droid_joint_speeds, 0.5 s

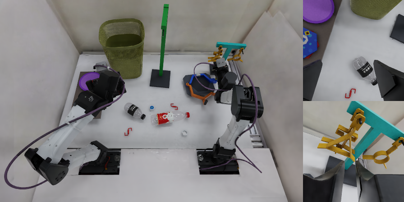R joints -8 108 45 69 -6 -30, 508 -377 165, 100 -4 9, -8 -86 51, 21. L joints -33 58 65 -48 -37 -36, 271 236 263, 83 18 -53, 29 -95 12, 90. Camera -190 44 943, 50 -1 -87, -1 -100 0

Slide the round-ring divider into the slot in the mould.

[-0.37, 0.32, 0.26, 0.22, -0.54, -0.48, 0.33, 0.00, 0.00, 0.00, 0.00, 0.00, 0.00, 0.00]
